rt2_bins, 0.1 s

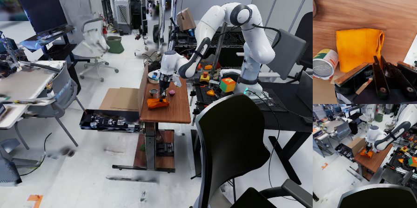R 615 215 82, 14 7 -99, -21 98 4, 9. Camera 545 1175 827, 8 -77 -63, -99 -11 0

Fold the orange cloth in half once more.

0 128 128 128 128 128 128 254
